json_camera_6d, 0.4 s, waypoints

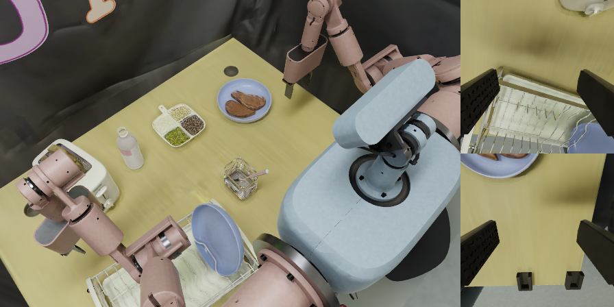R 229 -225 1264, -2 51 86, 74 -57 36, 82. L -369 218 984, 2 45 89, 53 -76 37, 82. Camera 1131, 0 -53 -85
{"right": {"position": [0.229, -0.225, 1.264], "rotation": [-0.673, -0.641, 0.369, 0.740, -0.571, 0.356], "gripper": 0.082}, "left": {"position": [-0.369, 0.218, 0.984], "rotation": [-0.847, -0.466, 0.257, 0.532, -0.760, 0.373], "gripper": 0.082}}

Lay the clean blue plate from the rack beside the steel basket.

{"right": {"position": [0.229, -0.225, 1.264], "rotation": [-0.673, -0.641, 0.368, 0.739, -0.571, 0.357], "gripper": 0.082}, "left": {"position": [-0.337, 0.193, 1.020], "rotation": [-0.429, -0.785, 0.447, 0.889, -0.454, 0.057], "gripper": 0.082}}
